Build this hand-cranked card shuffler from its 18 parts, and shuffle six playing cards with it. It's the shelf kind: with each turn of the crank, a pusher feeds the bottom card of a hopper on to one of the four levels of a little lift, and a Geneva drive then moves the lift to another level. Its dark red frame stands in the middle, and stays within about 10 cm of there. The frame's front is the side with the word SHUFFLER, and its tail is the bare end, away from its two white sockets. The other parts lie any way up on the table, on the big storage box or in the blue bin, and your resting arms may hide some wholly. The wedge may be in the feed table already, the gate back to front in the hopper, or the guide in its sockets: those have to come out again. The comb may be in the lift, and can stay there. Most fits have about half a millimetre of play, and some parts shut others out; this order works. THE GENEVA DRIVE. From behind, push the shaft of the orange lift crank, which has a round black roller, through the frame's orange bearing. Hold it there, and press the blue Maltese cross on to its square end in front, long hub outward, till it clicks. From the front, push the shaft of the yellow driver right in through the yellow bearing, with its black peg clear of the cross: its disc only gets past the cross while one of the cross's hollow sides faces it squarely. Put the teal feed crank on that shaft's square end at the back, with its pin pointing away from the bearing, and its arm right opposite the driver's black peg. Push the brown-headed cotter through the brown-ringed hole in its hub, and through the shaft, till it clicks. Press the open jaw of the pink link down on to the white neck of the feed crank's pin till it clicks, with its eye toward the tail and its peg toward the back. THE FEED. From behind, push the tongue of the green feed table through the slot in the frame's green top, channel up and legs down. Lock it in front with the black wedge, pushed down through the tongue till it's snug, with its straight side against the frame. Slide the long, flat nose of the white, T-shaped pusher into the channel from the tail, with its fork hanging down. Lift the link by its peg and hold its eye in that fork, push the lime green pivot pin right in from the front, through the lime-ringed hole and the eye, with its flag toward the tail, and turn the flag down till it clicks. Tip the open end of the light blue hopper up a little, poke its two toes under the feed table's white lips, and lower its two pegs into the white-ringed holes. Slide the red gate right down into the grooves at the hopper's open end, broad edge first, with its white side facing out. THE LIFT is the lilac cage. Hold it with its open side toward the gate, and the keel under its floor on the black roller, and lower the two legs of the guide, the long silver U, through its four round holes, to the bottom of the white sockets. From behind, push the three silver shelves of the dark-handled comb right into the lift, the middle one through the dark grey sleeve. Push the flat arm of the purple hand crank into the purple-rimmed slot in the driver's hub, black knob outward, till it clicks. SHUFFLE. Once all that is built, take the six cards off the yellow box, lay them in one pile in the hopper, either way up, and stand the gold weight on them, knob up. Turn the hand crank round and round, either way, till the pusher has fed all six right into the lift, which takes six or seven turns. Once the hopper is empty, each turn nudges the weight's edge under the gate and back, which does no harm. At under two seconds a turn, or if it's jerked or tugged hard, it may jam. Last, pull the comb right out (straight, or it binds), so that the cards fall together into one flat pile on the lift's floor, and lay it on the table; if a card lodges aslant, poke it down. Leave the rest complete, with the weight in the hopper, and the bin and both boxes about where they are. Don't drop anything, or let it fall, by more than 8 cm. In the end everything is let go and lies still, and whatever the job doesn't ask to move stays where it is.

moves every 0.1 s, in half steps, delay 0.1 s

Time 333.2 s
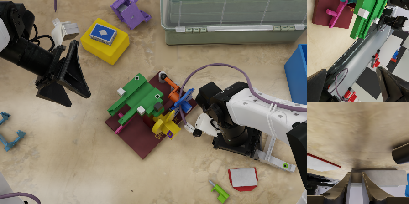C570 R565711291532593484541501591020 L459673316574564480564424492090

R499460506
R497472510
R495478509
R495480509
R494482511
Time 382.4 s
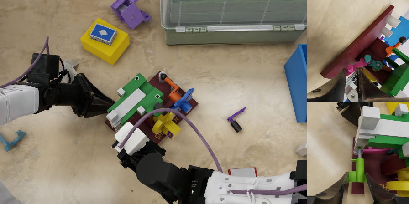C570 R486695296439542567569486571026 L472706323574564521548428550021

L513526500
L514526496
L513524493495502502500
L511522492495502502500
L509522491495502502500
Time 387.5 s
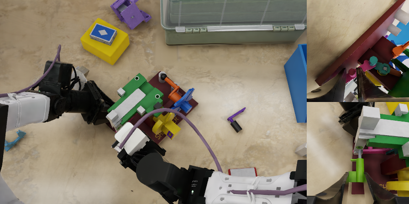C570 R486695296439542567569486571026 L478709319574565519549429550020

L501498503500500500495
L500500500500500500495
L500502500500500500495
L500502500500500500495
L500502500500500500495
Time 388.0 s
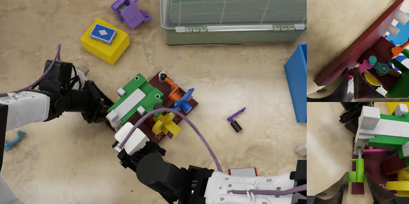C570 R486695296439542567569486571026 L478709320574565519549429550012

L500502500500500500495
L500502500500500500495
L498500499500500500508
L498500499499500502500
L497496496
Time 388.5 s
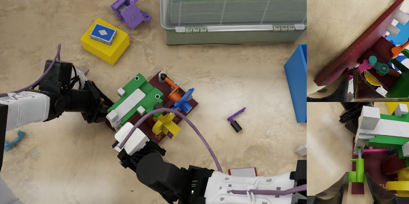C570 R486695296439542567569486571026 L478709320574565519549429550011

L497492496496500503500
L496488498495500504500
L496484498495500504500
L496484498494500508500
L496482500492498511500
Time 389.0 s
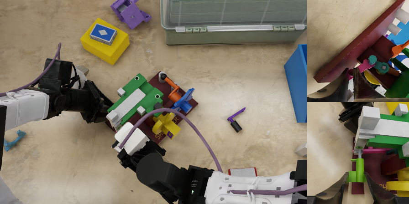C570 R486695296439542567569486571026 L478708319573566517551431552012

L497484501492498511500
L499486502492500511500
L502490501495500509500
L502492501499500506500
hold
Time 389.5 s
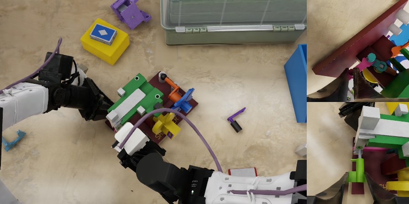C570 R486695296439542567569485571026 L477706319570570513554436555011

hold
hold
hold
hold
hold
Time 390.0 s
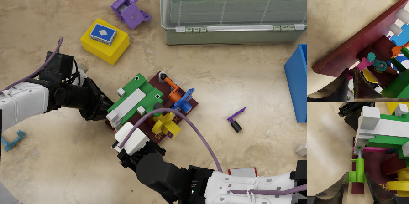C570 R486695296439542567569485571026 L477706319569571513555437555011

hold
hold
hold
L498500499494500503500
L498502495490500506500
L497502494484500512500
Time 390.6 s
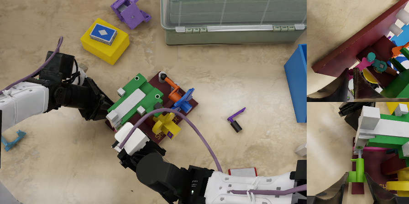C570 R486695296439542567569485571026 L477705319568572513555438556011

L497504489481498515500
L497506489480498516500
L495510488477498517500
L494512486477498517500
L494514486475498516500
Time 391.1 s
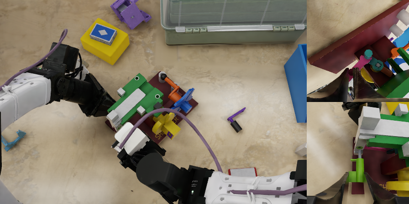C570 R486695296439542567569485571026 L478703319562578509560446559011

L497516489476498515500
L498516492476498515500
L498516495480498512500
L500514496482498508500
L500514496486496504500
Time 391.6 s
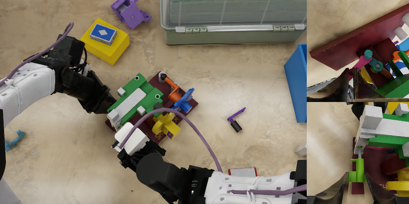C570 R486695296439542567569485571026 L477702319555583503565455561011

L500514496487496502500
L500514496488496501500
L500514496489496499500
L500514496489496499500
L500514496489496499500
L500514496491498500500
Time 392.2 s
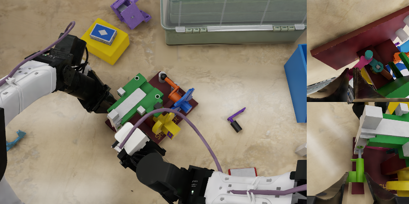C570 R486695296439542567569485571026 L477702319554584502565457563011

L500512496492498498500
L498508495
L498506495
L498506495
L498506495
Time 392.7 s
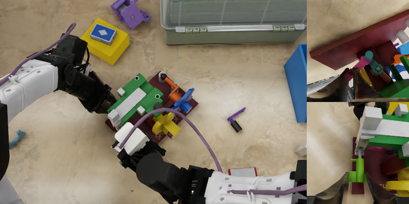C570 R486695296439542567569485571026 L478703319554584500564459565011

L498504495
L498504495
L498504495
L498504495
L498504495
L498504495
L498504495
L498504495
L498504495
L498502495
L497502496
L497502496
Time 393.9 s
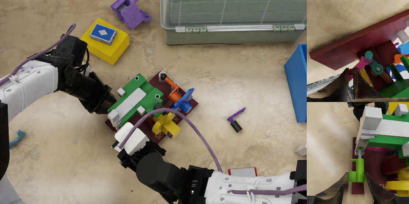C570 R486695296439542567569485571026 L478703319555583499564458565011

L497502496
R500500500 L498500499
R502502501499502497490 L498498504500500500500
R501502503 L498496504
R503500504500502496490 L498496504503500499500
R500498504 L498494504
R497496505 L498494504
R495494504 L497494501
R494492503 L497492501
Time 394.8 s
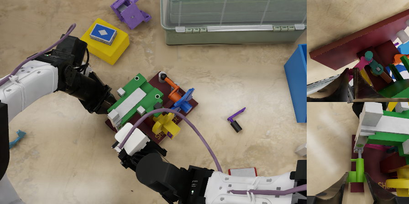C570 R487696296440544567568484571026 L478703319555583499564458565011

R493492505 L497492501
R493490505 L497494501
R491490504 L498492504
R494492503 L498494504
R497496501 L498494504
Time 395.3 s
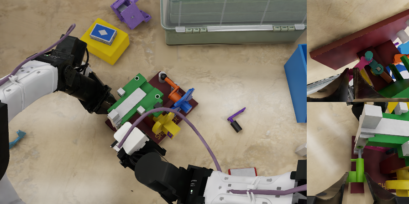C570 R486695296440543568569484571026 L478703319556583499563458565011

L498494504
L500494504
L500494504
L500494504
L500494504
L500494504
L501496503
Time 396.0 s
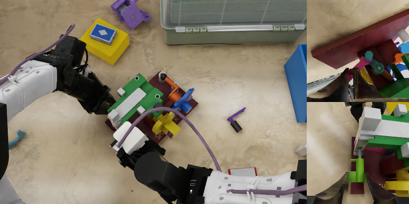C570 R486694296440543568569484571026 L478703318555583499564459565011

L502496505
L502498505
L502498505
L502498505
L502498505
L503498504
L502498505
L503498504
L503498504
L503498504
L502498505
L502498505
L500498504
R499500502
L501500503
R498500504
R495500504498498499490 L501498503
R494500506 L501498503
R494500506 L503498504
R495502504 L503498504
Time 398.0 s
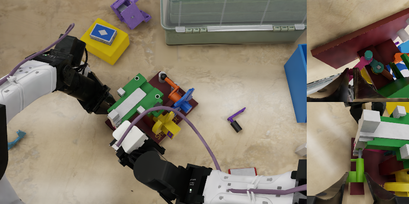C570 R486694297441543568569484570026 L478702318555583499564458565011

R495506502496496498490 L503500504
R495504502
R495504502
R496504500
R496504500
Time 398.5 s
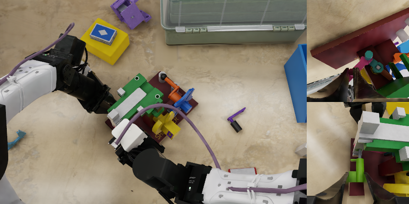C570 R486694297441544567569484571026 L478702319555583500564458565011

R496504500
R496504500
R498504499
R498504499
hold
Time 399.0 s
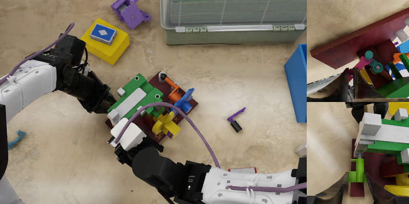C570 R485694297440544566568485572026 L478702319555583500564458565011

hold
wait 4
R499500502
R496500503
R495500504501502503490
R493500505
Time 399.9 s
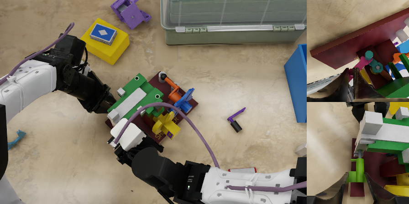C570 R485694297440545566568484572026 L478702319555583500563458565011

R492500507
R491500509
R489500508
R489502508
R491502509
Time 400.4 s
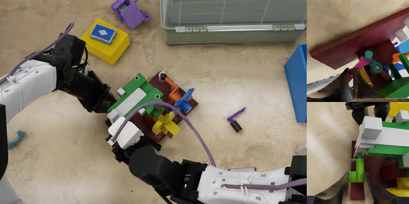C570 R484694299440544567569484571026 L478702319555583500563458565011

R491500509
R491500509
R492500507
R493500505
R495500504
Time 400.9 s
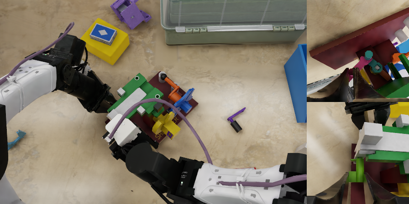C570 R482694300441544568569484571026 L478702319555583500563458565011

R496500503
hold
hold
hold
L500500500498500499514
L500500500500500500508
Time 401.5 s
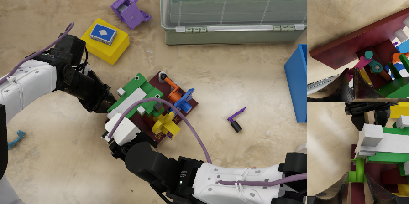C570 R482694300441544568569485571026 L478702319555583500563458565012

L499500502500500500505
hold
R501500503508500493490 L478494511
R501498503518500487490 L457486520497502501500
R504498505534502470490 L456484524
